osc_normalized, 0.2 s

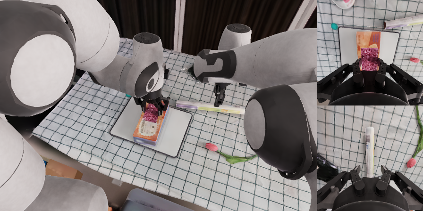R 622 10 89, 0 -1 -100, -97 -26 0, 68. L 441 222 110, -1 -2 -100, 11 -99 2, 52. Camera -3 0 795, 55 24 -80, 40 -92 -1

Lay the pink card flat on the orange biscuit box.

[0.000, 0.000, 0.000, 0.000, 0.000, 0.000, -0.60, -0.003, -0.001, 0.001, 0.000, 0.000, 0.000, 0.70]
